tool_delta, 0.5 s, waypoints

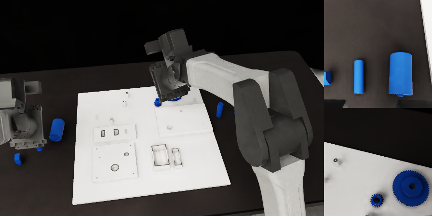R 15 630 656, -28 74 61, 91 0 41, 28. L -316 659 515, -9 77 63, 99 0 14, 10. Camera 706, 0 71 70, 100 0 0

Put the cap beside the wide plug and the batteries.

R497498500501498500499 L485496512500501500490
